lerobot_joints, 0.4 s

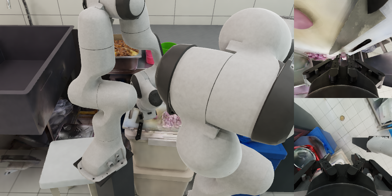R joints 0 -40 1 -154 -1 113 45, 329 -232 292, -2 -2 -100, -100 -1 2, 85. L joints 27 4 -28 -170 112 133 -35, 309 332 42, 37 65 -66, -87 50 0, 20. Camera -434 -312 829, 63 49 -60, 61 -79 0
{"right_j1.pos": -0.4, "right_j2.pos": -39.7, "right_j3.pos": 0.5, "right_j4.pos": -154.0, "right_j5.pos": -0.8, "right_j6.pos": 113.1, "right_j7.pos": 44.5, "right_grip.pos": 100, "left_j1.pos": 26.9, "left_j2.pos": 3.6, "left_j3.pos": -28.1, "left_j4.pos": -169.5, "left_j5.pos": 112.2, "left_j6.pos": 133.3, "left_j7.pos": -35.2, "left_grip.pos": 24}

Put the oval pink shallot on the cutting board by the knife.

{"right_j1.pos": -0.4, "right_j2.pos": -39.7, "right_j3.pos": 0.5, "right_j4.pos": -154.0, "right_j5.pos": -0.8, "right_j6.pos": 113.1, "right_j7.pos": 44.5, "right_grip.pos": 100, "left_j1.pos": 27.6, "left_j2.pos": 3.6, "left_j3.pos": -28.7, "left_j4.pos": -169.5, "left_j5.pos": 112.7, "left_j6.pos": 133.2, "left_j7.pos": -35.4, "left_grip.pos": 4}
